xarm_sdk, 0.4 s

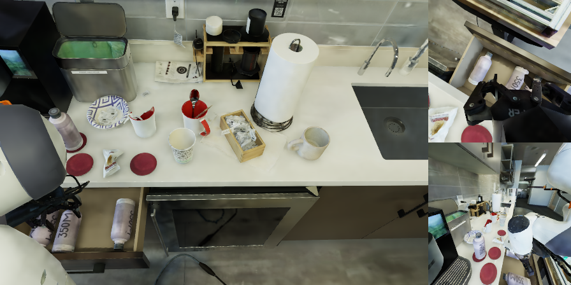R 284 203 191, -24 -26 -94, -52 85 -10, 77. Camera 13 -203 1047, 56 -3 -82, 2 -100 5
arm.set_servo_cartesian([284.5, 203.2, 191.5, -174.1, -19.9, -150.6])
arm.set_gripper_position(736)

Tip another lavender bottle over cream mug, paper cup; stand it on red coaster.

arm.set_servo_cartesian([312.3, 233.7, 163.2, -183.3, -4.6, -172.5])
arm.set_gripper_position(735)
